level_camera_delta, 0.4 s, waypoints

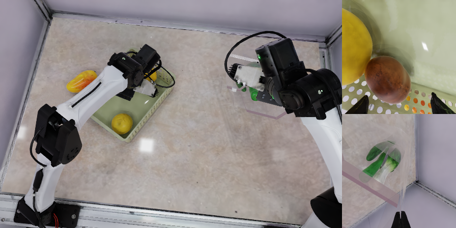R 270 624 313, 18 80 57, 21 -60 77, 1. L -148 850 404, -27 90 35, -36 24 -90, 75. Camera 920, 1 95 32, 100 -1 0

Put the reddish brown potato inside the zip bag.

R500500500500500500499 L504533519516489505501
